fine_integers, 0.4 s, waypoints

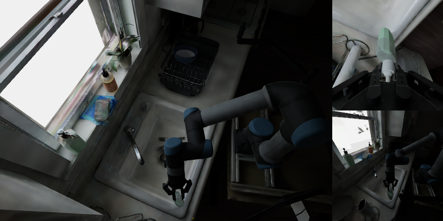R 420 359 198, -12 60 -79, -98 -19 0, 25. Camera 450 453 1249, 5 -45 -89, -100 -6 -2
42032,35928,19815,-20414,16799,6965,2501

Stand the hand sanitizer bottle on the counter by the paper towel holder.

44349,48052,15831,-19274,17639,6609,1
